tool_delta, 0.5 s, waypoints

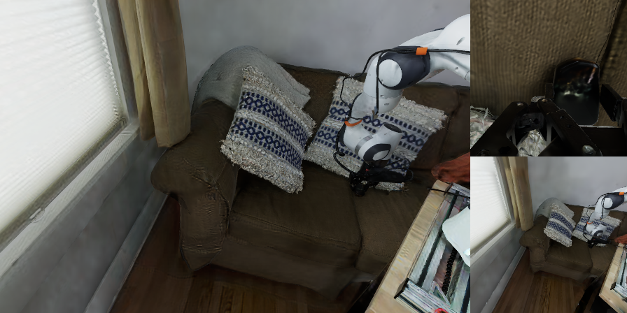R 634 773 819, 1 100 4, -100 1 5, 51. Camera 932, 4 60 80, 100 -6 0

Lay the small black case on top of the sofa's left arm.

R498500499500500500513
